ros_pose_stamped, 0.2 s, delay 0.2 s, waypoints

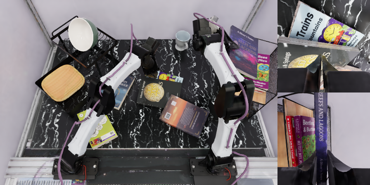R 452 -395 293, 38 -89 -27, -17 -35 92, 16. L 442 -61 94, 33 -31 -89, 13 -92 37, 0. Camera -172 10 975, 50 1 -86, 1 -100 -1
right_pose: {position: {x: 0.4515, y: -0.3950, z: 0.2932}, orientation: {x: 0.795, y: 0.040, z: 0.209, w: 0.568}}
right_gripper: {position: 0.0156}
left_pose: {position: {x: 0.4419, y: -0.0606, z: 0.0941}, orientation: {x: 0.968, y: 0.096, z: 0.153, w: 0.174}}
left_gripper: {position: 0.0000}

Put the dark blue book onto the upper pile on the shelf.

right_pose: {position: {x: 0.4267, y: -0.4327, z: 0.2682}, orientation: {x: 0.767, y: 0.057, z: 0.142, w: 0.623}}
right_gripper: {position: 0.0000}
left_pose: {position: {x: 0.4420, y: -0.0604, z: 0.0943}, orientation: {x: 0.967, y: 0.095, z: 0.155, w: 0.176}}
